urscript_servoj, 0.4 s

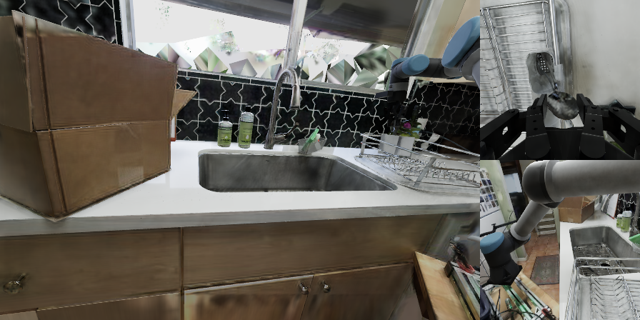R joints -200 -39 38 -84 -99 -105, 783 -190 441, -14 -11 -98, 99 -10 -13, 38. Camera -173 650 511, 94 -7 -33, -4 -99 10
servoj([-3.4990, -0.6788, 0.6715, -1.4683, -1.7249, -1.8280])
rq_move(142)

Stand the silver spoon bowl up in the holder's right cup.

servoj([-3.4833, -0.8640, 0.8421, -1.6249, -1.7691, -1.7872])
rq_move(254)
